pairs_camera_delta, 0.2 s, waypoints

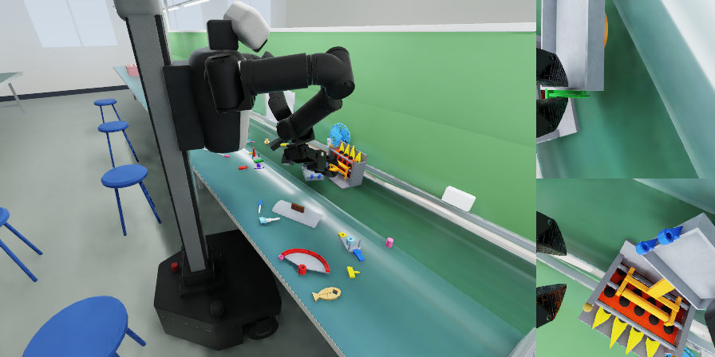R 294 -41 1058, 74 21 64, 15 -98 15, 31. L 217 -74 1255, 50 72 48, -7 -52 85, 11. Camera 647, 0 -86 -51

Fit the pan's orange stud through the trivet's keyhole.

R: position x=+0 y=+0 z=+0 grip=+1 | L: position x=-5 y=+0 z=+0 rotation rx=+0.0 ry=-3.4 rz=-2.0 grip=-11
